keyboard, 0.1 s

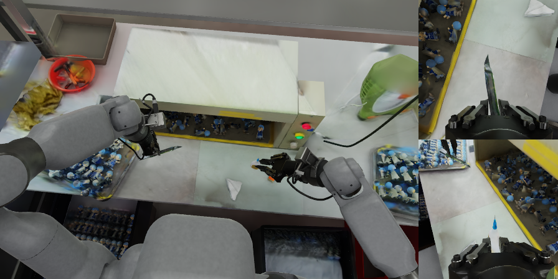R 167 961 316, -62 71 33, 47 0 88, 13. L -162 980 365, 18 98 3, 17 0 -99, 16. Camera 1124, 1 92 39, 100 -1 0

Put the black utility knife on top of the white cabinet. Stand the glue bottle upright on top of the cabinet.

R> d1 r5 w3 x2 L> d1 r5 w1 e2 x16
